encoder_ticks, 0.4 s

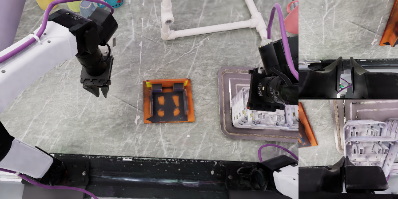R joints 20 62 54 -62 9 22, 192 -251 147, 37 -4 -93, -8 -100 1, 2. L joints -27 97 75 -68 0 -24, 232 168 112, 0 0 -100, -5 -100 0, 21. Camera -2 7 706, 34 3 -94, 3 -100 -2
2270,2754,2658,1342,2152,2301,2,1743,3151,2899,1269,2049,1775,21

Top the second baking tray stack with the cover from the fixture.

2245,2810,2660,1398,2133,2261,0,1743,3151,2899,1269,2049,1775,20
